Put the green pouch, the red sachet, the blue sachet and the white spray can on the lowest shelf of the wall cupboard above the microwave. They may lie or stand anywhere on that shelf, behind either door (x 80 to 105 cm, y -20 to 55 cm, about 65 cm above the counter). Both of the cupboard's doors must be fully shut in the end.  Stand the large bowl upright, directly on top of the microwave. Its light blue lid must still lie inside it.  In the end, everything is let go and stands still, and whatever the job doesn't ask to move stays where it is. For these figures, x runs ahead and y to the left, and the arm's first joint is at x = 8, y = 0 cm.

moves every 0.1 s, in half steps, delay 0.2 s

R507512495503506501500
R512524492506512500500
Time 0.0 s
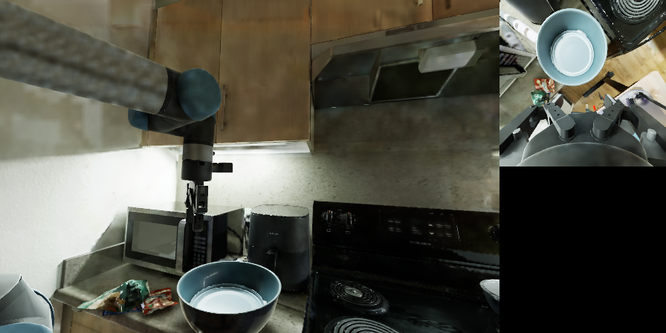C496 R467531376498600501546501411085

R527554480513528502488
R540576474518538502488
R555602462523550505477
R560612460527556505488
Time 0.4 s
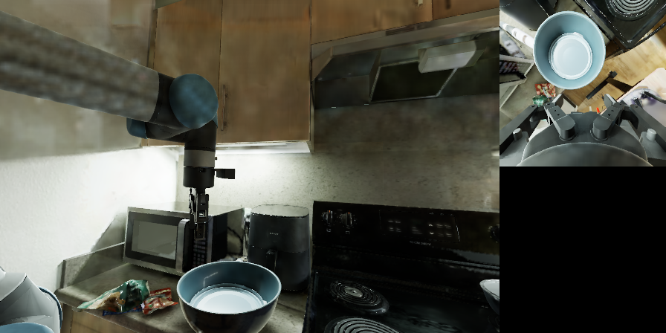C496 R472539373498600508532509406073

R556608460527554505478
R550598466523550505488
R534570476516534503489
R523550481510524503500
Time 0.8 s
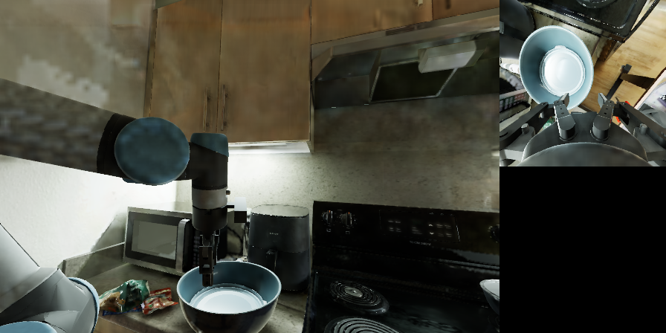C496 R482558366501597525500525403051

R507524491504510501500
R501514496
R496506499
R497504499
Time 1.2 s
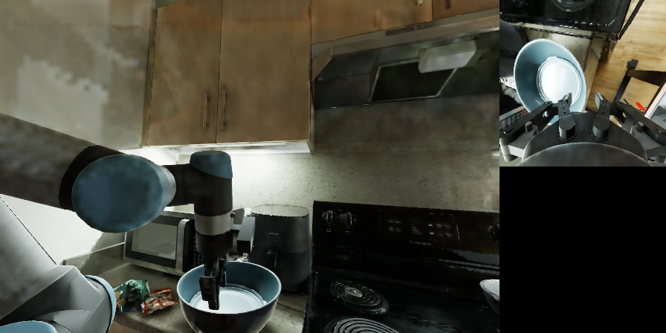C496 R485564364504596529490529405050

R497504499
R497504499
R497504499
hold
hold
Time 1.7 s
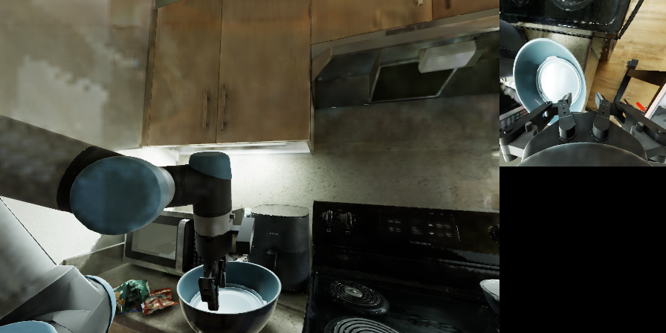C496 R485564364504596529490529405050

hold
R499516504
R501532510
R502564518
R502584525
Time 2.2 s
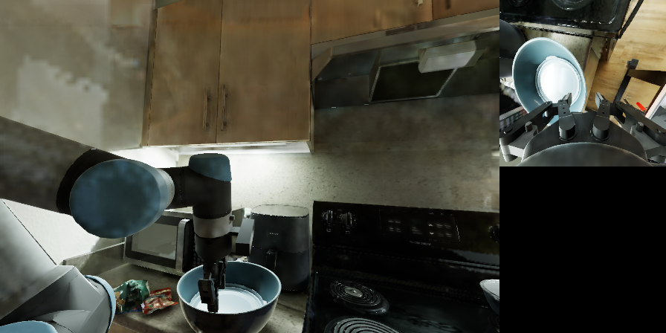C496 R485567365504596529490529405050

R502578523
R500558517
R500526506501500502460
R499512503501500502460
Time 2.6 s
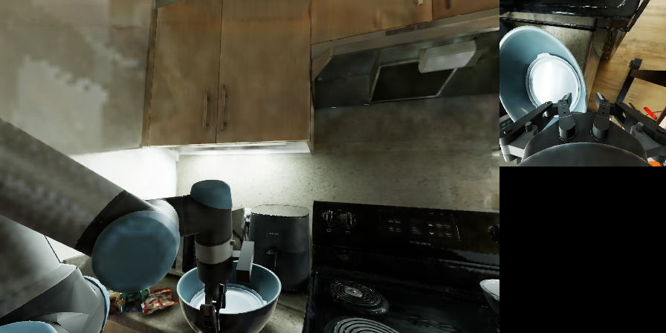C496 R486580369504596529489529405050

R500500500500500500460
R501500502499500498467
R500500500500500500483
R500500500500500500491
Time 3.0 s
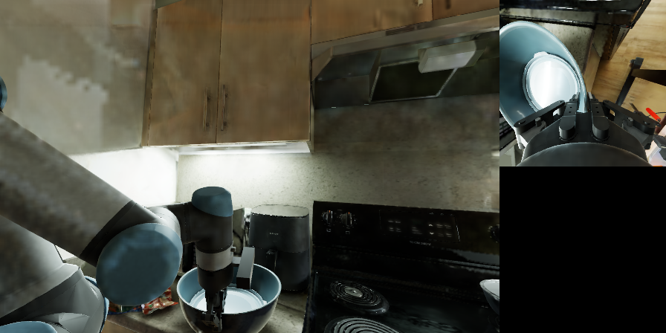C496 R486581369503596529489529405009

R500500500500500500495
R501500502500500500495
R500500500500500500495
hold
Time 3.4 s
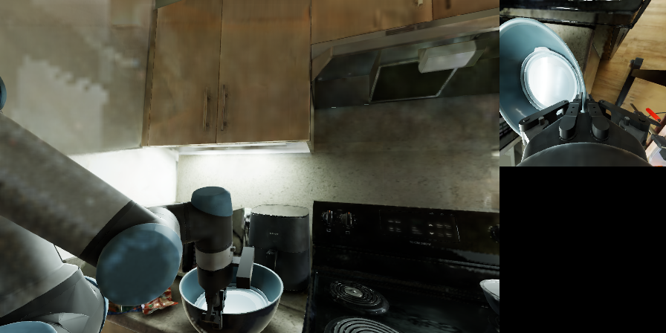C496 R486581369503596529489529405005

hold
hold
hold
R499488496
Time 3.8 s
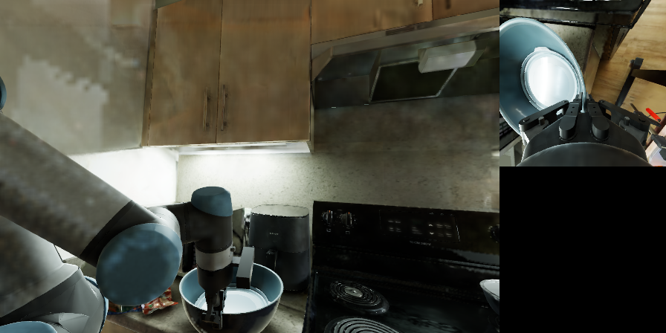C496 R486581369503596529489529405005

R497474491
R493440479
R491416474
R492388475
R492376484
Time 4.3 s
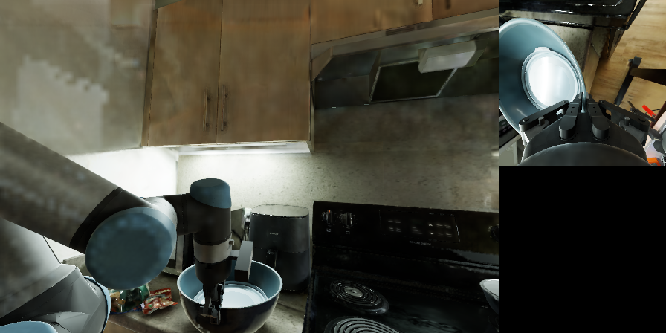C496 R484573366503596529489529405005

R496360495
R498354501
R498350505
R498352505
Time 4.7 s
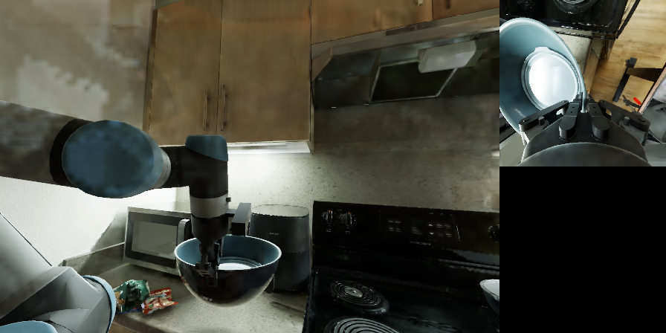C496 R483549364503596529489529405005

R496350508
R498352505
R498364505
R498378505
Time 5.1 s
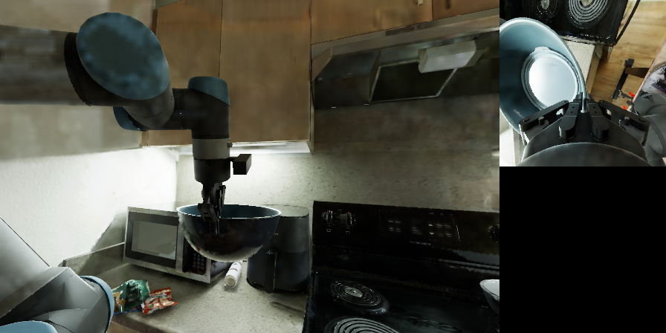C496 R482522365503596529489529405005

R498414505
R499440503
R500474500
R500486500
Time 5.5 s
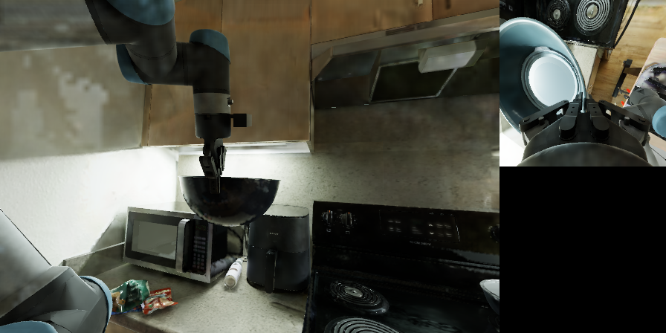C496 R482505365503596529489529405005

hold
hold
R494498515
R486498528
R468498562
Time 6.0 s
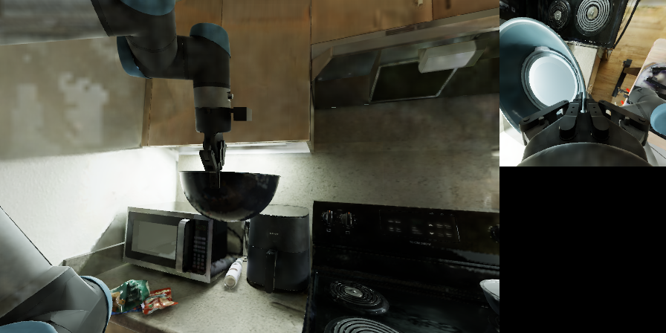C496 R481503366503596529489529405005

R456496587
R441496618
R434496628
R431496636
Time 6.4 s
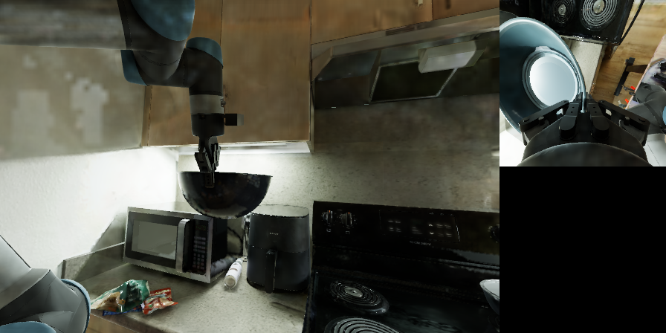C496 R474503380503596529489529405005

R431496636
R431496636
R431496636
R431494636
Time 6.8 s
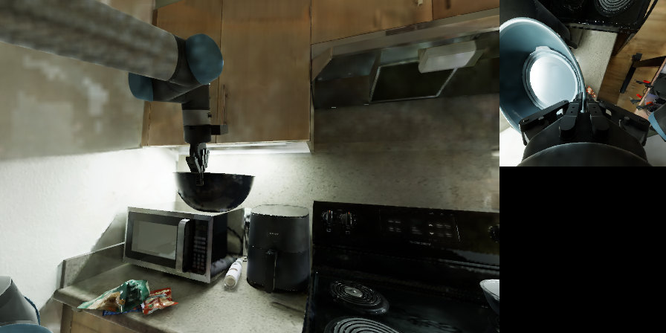C496 R461503405503596529489529405005

R431494636
R431494636
R431496636
R431496636
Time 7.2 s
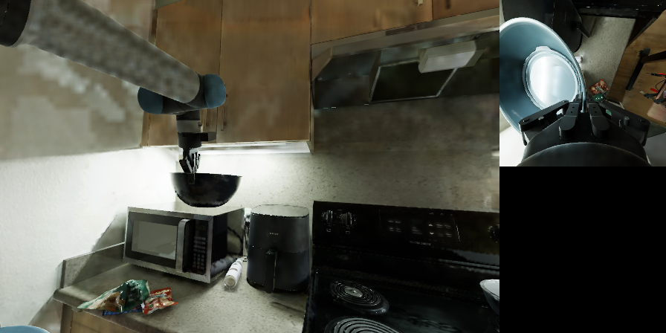C496 R448503430503596529489529405005

R431496636
R437496625
R442498615
R457518585
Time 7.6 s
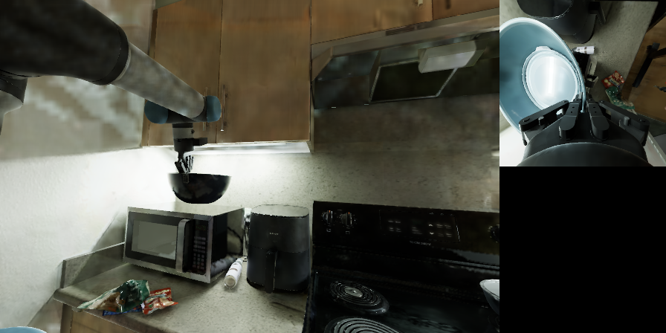C496 R436503454503596529489529405005

R469538564
R486544532
R492538520
R498526505
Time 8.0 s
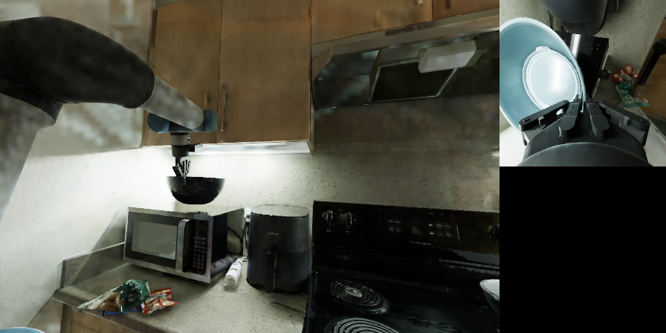C496 R429508467503596529489529405005

R497520503
R500510500
R501502502
hold
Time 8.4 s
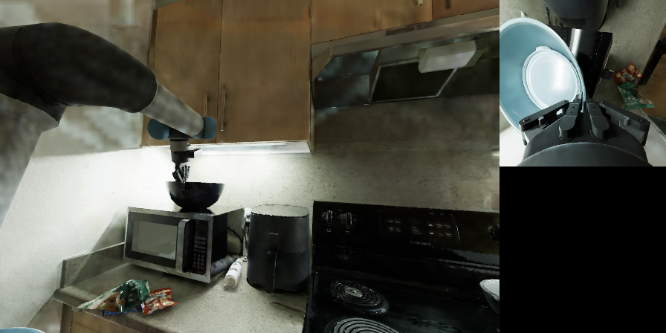C496 R429512468503596529489529405005

hold
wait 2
R500500500500500500540
R500500500500500500540
R500500500500500500540
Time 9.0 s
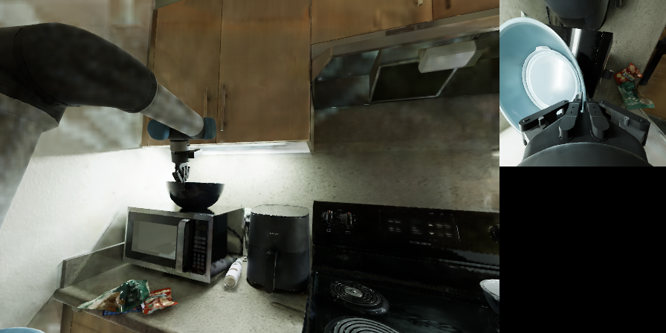C496 R429512468503596529489529405005

R500500500500500500527
R500500500500500500514
hold
hold
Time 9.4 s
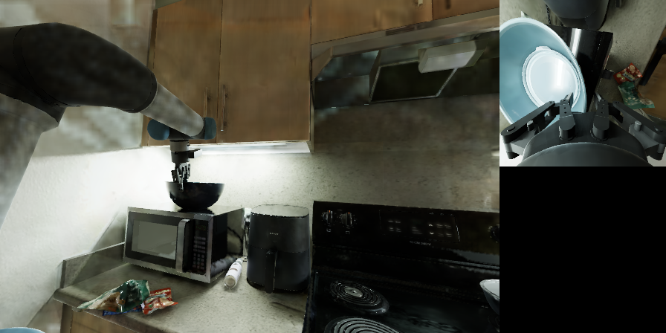C496 R429512468503596529489529405045

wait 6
R498486494
R499470490
R500430477501498497500
R502400468503496497500
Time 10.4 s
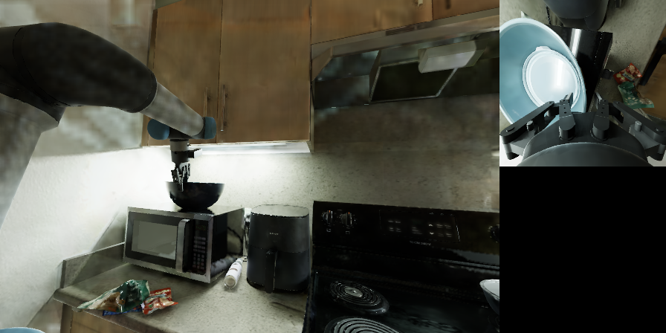C496 R429510467503596529489529405045

R515376446512482485500
R528372433521468474500
R543374422529456460500
R547382422530452458500
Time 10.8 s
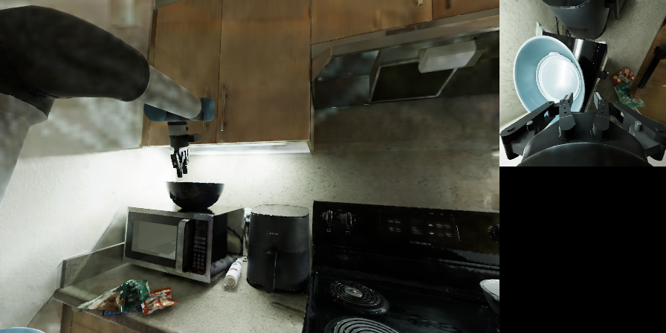C496 R431490459508593535502535406045

R550386425531450455500
R550386432529452454500
R552384448527454450500
R553386463526458447500
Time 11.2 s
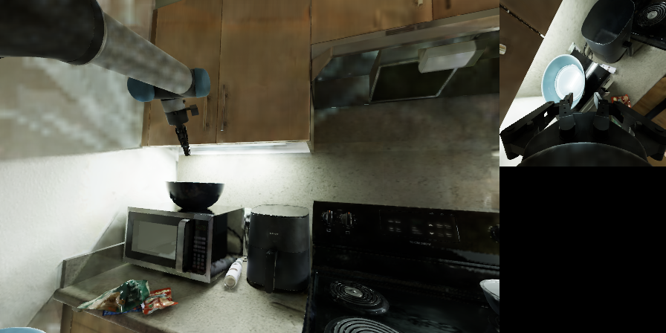C496 R440469446518580557541546421045

R555386483525460443500
R556386496522464442500
R558384516519468438500
R558384527518470437500
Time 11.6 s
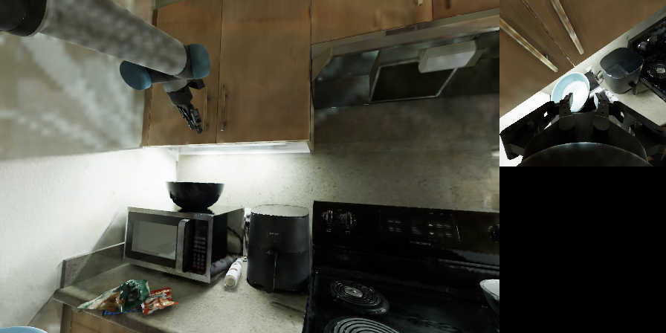C496 R450448442526562574574536443045

R553392532518474441500
R548402530517478445500
R535428522512484462500
R524450515507488472500
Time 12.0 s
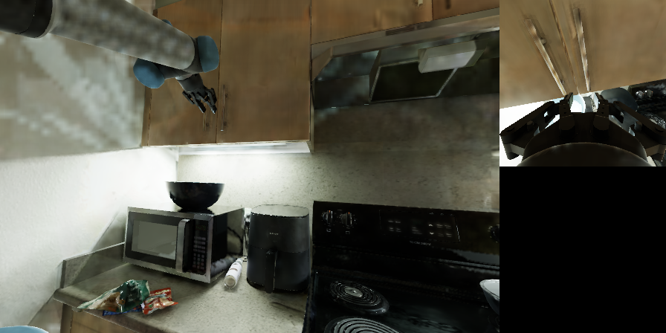C496 R460428447532541585591510461045

R511478507504494488500
R506490504502498495500
hold
hold
